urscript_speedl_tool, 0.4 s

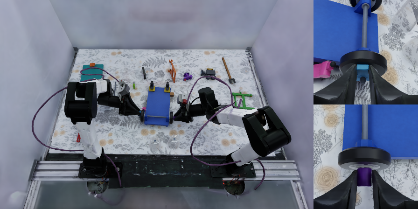R 87 871 437, -91 40 7, 9 2 100, 17. L -100 856 463, 98 15 -12, -7 -32 -95, 13. Camera 937, -1 86 50, 100 1 0

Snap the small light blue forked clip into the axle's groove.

speedl(in_tool([0.000, 0.000, 0.000, 0.00, 0.00, 0.00]), a=5) # right
rq_move(255) # right
speedl(in_tool([-0.004, 0.001, -0.002, -0.02, -0.03, -0.01]), a=5) # left
rq_move(186) # left
